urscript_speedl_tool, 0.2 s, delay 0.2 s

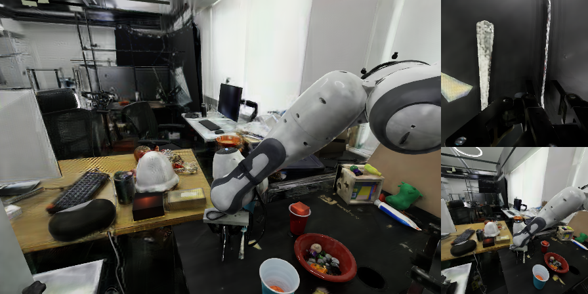R 22 580 607, 0 100 0, -99 0 11, 25. Camera 592, 0 35 94, 100 -1 0

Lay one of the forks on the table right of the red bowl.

speedl(in_tool([-0.002, 0.001, 0.001, -0.01, 0.00, 0.00]), a=5)
rq_move(255)
